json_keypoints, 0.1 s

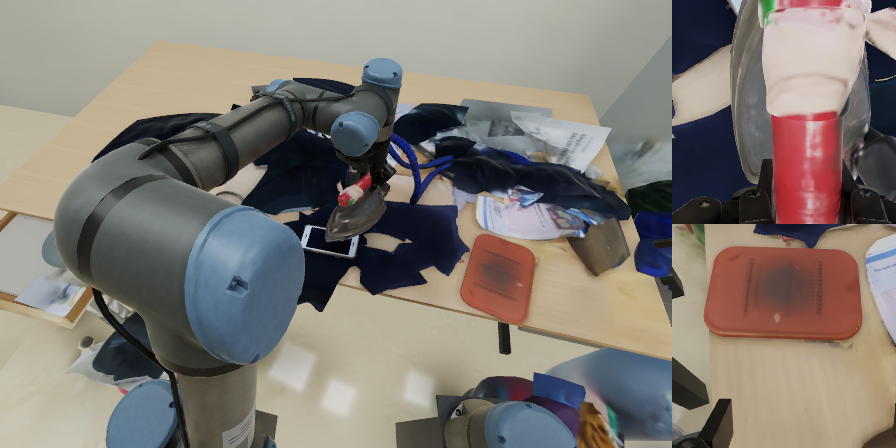R 330 -657 217, 20 58 -79, 94 -34 -1, 87. L 556 -57 173, -1 1 -100, 62 78 0, 33. Camera 1 -1 806, 55 3 -83, 5 -100 0
{"right": {"points": [305.6, -727.4, 311.6, 279.7, -639.4, 217.5, 380.5, -675.6, 216.8]}, "left": {"points": [556.7, -58.2, 292.6, 572.2, -36.7, 172.6, 539.1, -78.3, 172.6]}}

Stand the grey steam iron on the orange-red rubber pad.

{"right": {"points": [305.6, -727.4, 311.6, 279.4, -639.3, 217.5, 380.7, -675.7, 216.8]}, "left": {"points": [534.0, -125.7, 296.0, 538.8, -112.7, 175.9, 526.5, -140.4, 176.2]}}
